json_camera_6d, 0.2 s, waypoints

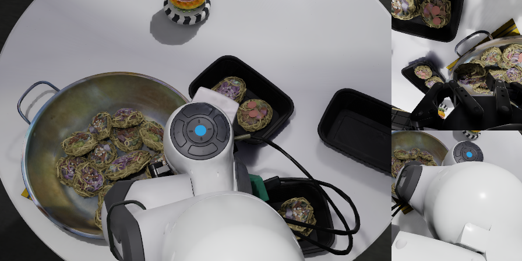R -6 60 1042, -3 18 98, -94 34 -9, 59. Camera 1105, 0 -47 -88
{"arm": {"position": [-0.006, 0.060, 1.042], "rotation": [0.345, 0.925, -0.157, -0.938, 0.335, -0.085], "gripper": 0.059}}

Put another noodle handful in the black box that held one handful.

{"arm": {"position": [0.019, 0.074, 1.036], "rotation": [0.333, 0.935, -0.125, -0.942, 0.325, -0.080], "gripper": 0.019}}
